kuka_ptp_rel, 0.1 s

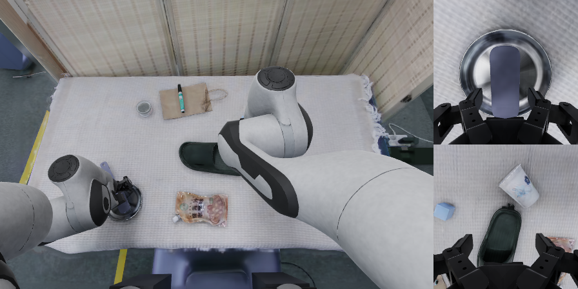R joints 7 -2 6 -138 0 136 55, 473 -143 189, 0 0 -100, -100 -4 0, 85. L joints -7 7 16 -162 -8 169 121, 355 316 34, 0 0 -100, -51 86 0, 64. Camera 189 -28 880, 38 0 -92, -2 -100 0

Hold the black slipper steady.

R: GRIP(85.0)
L: PTP_REL {A1 -0.37, A2 -2.36, A3 1.25, A4 -0.30, A5 3.46, A6 -1.92, A7 -2.37}
L: GRIP(84.7)
